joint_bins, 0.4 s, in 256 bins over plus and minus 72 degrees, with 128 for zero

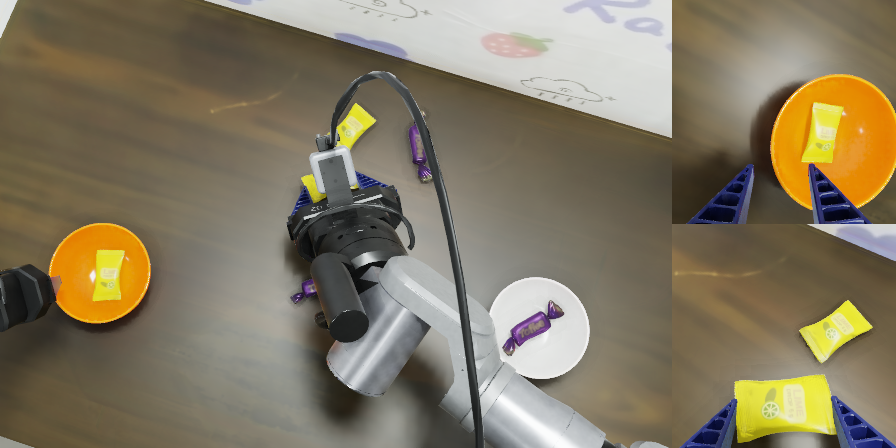R joints -45 -17 63 -86 -6 51 -42, 436 92 44, 61 43 -67, 57 -82 0, 61. L joints 31 29 21 -138 42 78 59, 216 363 89, 43 -2 -90, 44 -87 23, 38. Camera 174 3 1009, 22 7 -97, 30 -95 0

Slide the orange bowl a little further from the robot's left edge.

132 123 125 113 129 141 135 50 125 126 122 137 123 122 131 93
